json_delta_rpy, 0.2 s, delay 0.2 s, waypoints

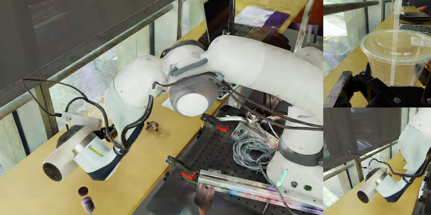R 650 115 88, 28 -93 -23, -96 -29 -1, 81. Camera -76 817 936, 44 -65 -62, -83 -56 0

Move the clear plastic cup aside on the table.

{"arm": {"position": {"x": 89.8, "y": -0.7, "z": 3.9}, "rotation": {"roll": -0.8, "pitch": 1.1, "yaw": 17.0}}}
